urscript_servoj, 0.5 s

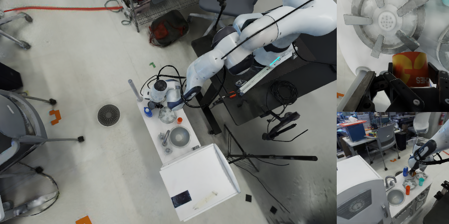R joints 5 97 -13 -54 23 159 -32, 702 -59 46, 17 -6 -98, -30 95 -11, 63. Camera 742 315 1256, -9 -22 -97, -93 38 0
servoj([0.0889, 1.6880, -0.2348, -0.9374, 0.4096, 2.7772, -0.5593])
rq_move(70)

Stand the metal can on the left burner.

servoj([0.0278, 1.2880, -0.0514, -1.5461, 0.4033, 3.0942, -0.8577])
rq_move(188)
